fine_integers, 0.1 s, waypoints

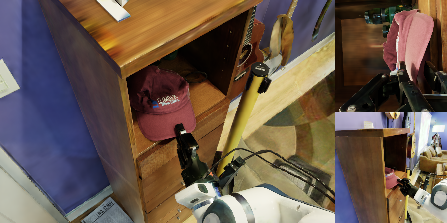R 572 32 26, 97 -22 7, 9 7 -99, 28. Camera 220 293 764, 48 -30 -83, -53 -85 1
57203,3150,2592,-9801,13411,-13428,2848

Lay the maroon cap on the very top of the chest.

57609,2811,2752,-9724,13458,-13421,7
